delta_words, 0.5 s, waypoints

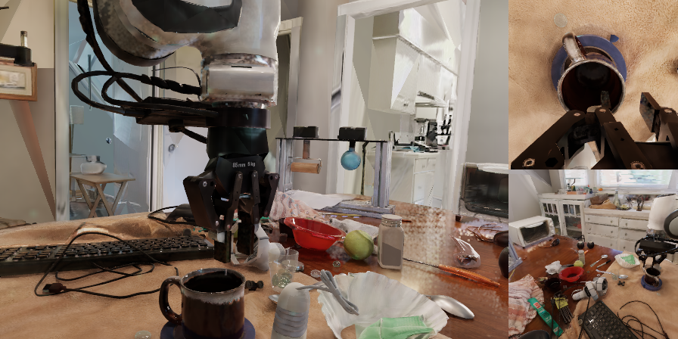R -18 131 403, 0 100 0, 66 0 75, 32. Camera 249, 0 9 100, 100 -4 0

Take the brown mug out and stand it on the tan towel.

R left 2 down 44 away 1 tipaway 0 open 1
